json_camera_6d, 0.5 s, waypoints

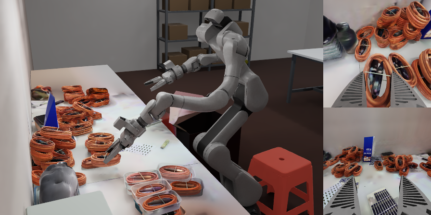R -81 -133 2197, -87 46 -16, -33 -32 89, 119. L -267 241 1677, -70 69 17, -11 -34 93, 70. Camera 893, 0 -94 -34
{"right": {"position": [-0.081, -0.133, 2.197], "rotation": [-0.359, -0.830, -0.426, -0.327, -0.315, 0.891], "gripper": 0.119}, "left": {"position": [-0.267, 0.241, 1.677], "rotation": [-0.705, -0.637, -0.313, -0.110, -0.337, 0.935], "gripper": 0.070}}

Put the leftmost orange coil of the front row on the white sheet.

{"right": {"position": [-0.081, -0.133, 2.197], "rotation": [-0.359, -0.830, -0.426, -0.327, -0.315, 0.891], "gripper": 0.119}, "left": {"position": [-0.094, 0.225, 1.776], "rotation": [-0.720, -0.664, -0.203, 0.050, -0.341, 0.939], "gripper": 0.050}}
